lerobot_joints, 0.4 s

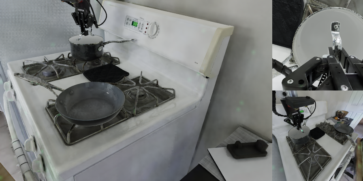R joints 10 31 18 -82 -11 112 24, 642 290 160, -1 -1 -100, -9 100 -1, 16. Camera 68 -462 412, 68 50 -53, 62 -79 5
{"j1.pos": 10.3, "j2.pos": 31.4, "j3.pos": 18.2, "j4.pos": -82.0, "j5.pos": -10.7, "j6.pos": 112.5, "j7.pos": 24.4, "grip.pos": 18}

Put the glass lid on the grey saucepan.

{"j1.pos": 10.3, "j2.pos": 31.6, "j3.pos": 18.1, "j4.pos": -82.6, "j5.pos": -10.8, "j6.pos": 113.5, "j7.pos": 24.3, "grip.pos": 0}
